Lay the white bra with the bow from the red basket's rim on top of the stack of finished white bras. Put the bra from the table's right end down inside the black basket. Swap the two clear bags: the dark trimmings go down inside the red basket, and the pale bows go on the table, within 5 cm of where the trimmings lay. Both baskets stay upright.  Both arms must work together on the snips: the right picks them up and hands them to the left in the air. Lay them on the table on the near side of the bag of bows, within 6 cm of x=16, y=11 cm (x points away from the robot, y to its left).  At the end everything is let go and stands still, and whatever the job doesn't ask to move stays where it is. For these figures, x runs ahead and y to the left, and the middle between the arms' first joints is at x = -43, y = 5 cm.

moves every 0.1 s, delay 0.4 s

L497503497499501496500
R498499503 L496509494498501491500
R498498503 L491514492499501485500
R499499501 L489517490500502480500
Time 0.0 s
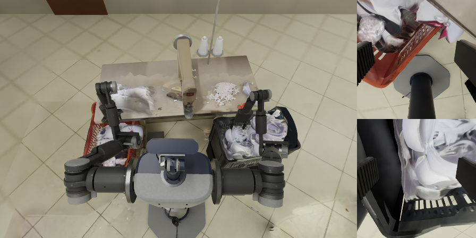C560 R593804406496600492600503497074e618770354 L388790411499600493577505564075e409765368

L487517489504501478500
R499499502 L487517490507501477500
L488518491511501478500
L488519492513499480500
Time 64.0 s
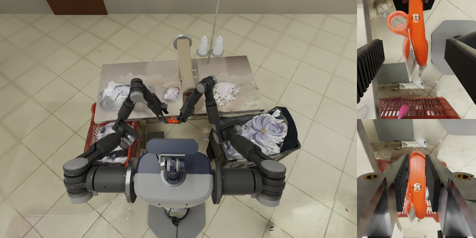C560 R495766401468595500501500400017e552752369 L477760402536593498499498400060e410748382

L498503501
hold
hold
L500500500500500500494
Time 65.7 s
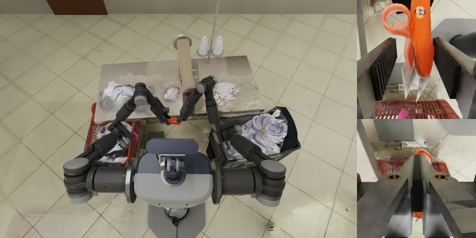C560 R495766401469595500501500400000e552752369 L479768402535594498499498400037e403750382

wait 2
R500500500500500500540
R500500500500500500540
R500500500500500500540
R500500500500500500524
R500500500500500500511
R500500500500500500505
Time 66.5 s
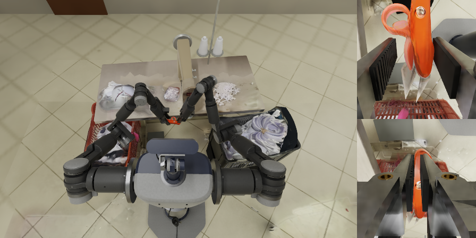C560 R495766401469595500501500400016e552752369 L479768402535594498499498400037e403750382

hold
hold
hold
hold
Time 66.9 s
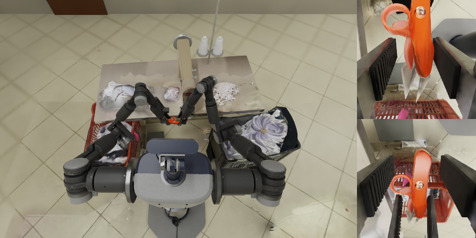C560 R495766401469595500501500400047e552752369 L479768402535594498499498400037e403750382

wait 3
R502496500 L490500500499500501500
R503491500 L481500500498501501500
R505485501 L477501517500502498500e470495504
R507481501e515483517 L477502533503502495500e462495504
R516480502e524483520 L483504550502502495500
R527482505 L494504559501503494500
R532486505 L498506562500503493500
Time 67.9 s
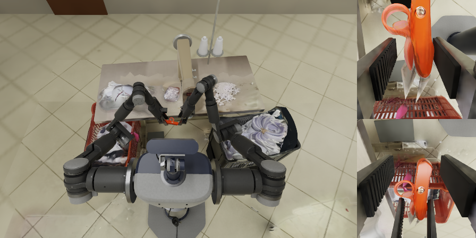C560 R496764402469595500501500400047e553750370 L475768403535594496497496400037e400750383

R536490505 L499509561500503494500
R539493505e537495512 L501522552500502495500
R539494505e540495512 L504534543500502496500
R538495506 L504539524
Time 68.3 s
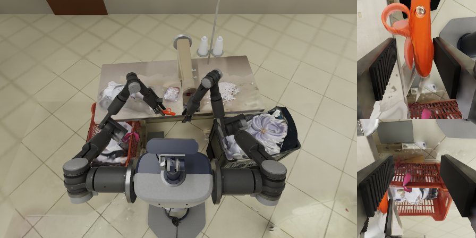C560 R503757401469595499501500400047e560745376 L471770423543590496490500400037e390746385

R532495504 L504536510
R525496503 L503530503
R521497503e527494505 L501524501
R514497502499500499500e526492506 L501519500
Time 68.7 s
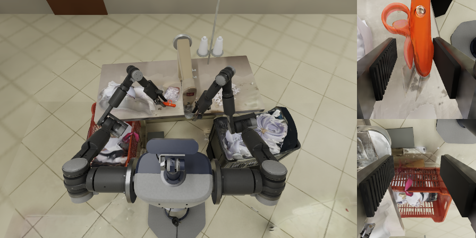C560 R518754403469595499501500400047e573744380 L472780443549587494486501401036e391741387

R513499503 L500517499
R506499502 L500509499
L500503499
hold
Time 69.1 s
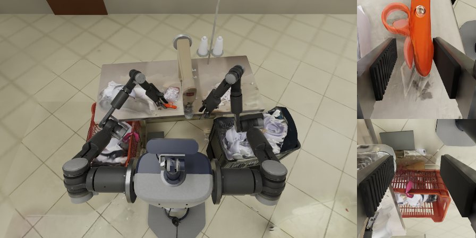C560 R528752403469595499501500400047e581743381 L473791446550587494487501401036e392744386

hold
L500500500500500500518
L500500500500500500518
L500500500500500500515
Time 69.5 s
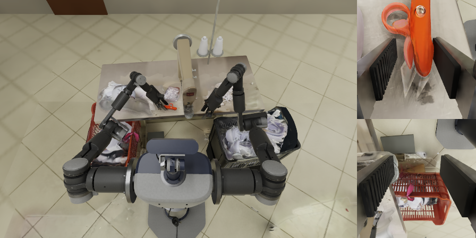C560 R530752404470595499500499400047e584741382 L473794446550587494487500401036e392746385

hold
hold
hold
hold
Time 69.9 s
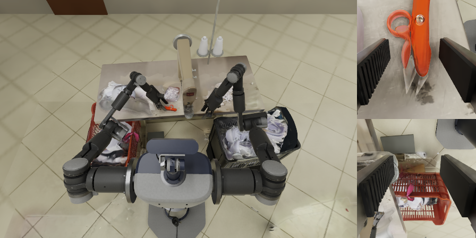C560 R530752404470595499500499400047e584741382 L473794446550587494487500401051e392746385

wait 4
L495492500
L490483501
L485467496
L482456491
L484454486
L488456482
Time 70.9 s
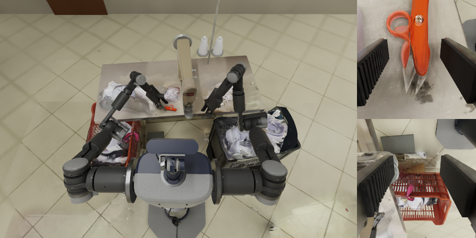C560 R530752404470595499500499400047e584741382 L472793445549587493486500401052e391745385

L492469486
L495479491
L497490496
L499497500
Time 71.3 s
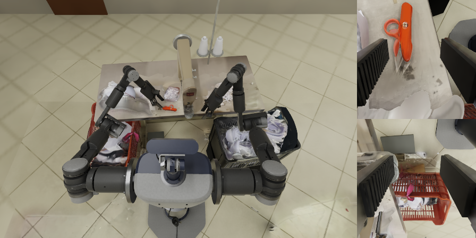C560 R530752404470595499500499400047e584741382 L466776440549587493486500401052e387742387

hold
hold
hold
hold
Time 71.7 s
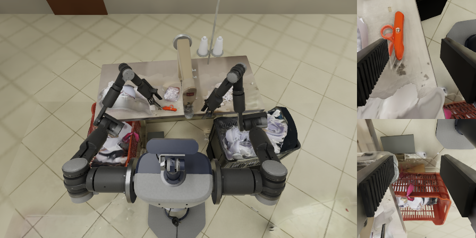C560 R530752404470595499500499400047e584741382 L465769437549587494486501401052e385740387

hold
hold
hold
hold
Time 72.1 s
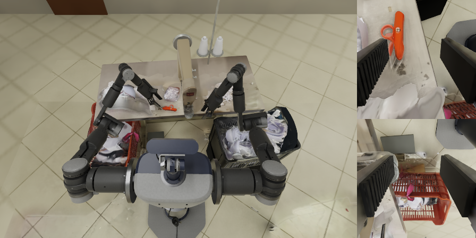C560 R530752404470595499500499400047e584741382 L464769437549587494486501401052e385740387

hold
hold
hold
hold
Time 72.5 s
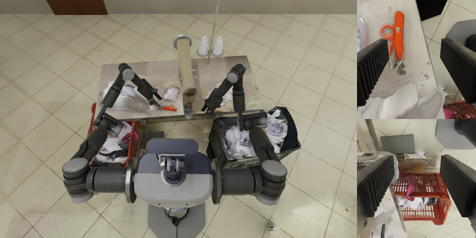C560 R530752404470595499500499400047e584741382 L464769437549587494486501401052e385740387

done
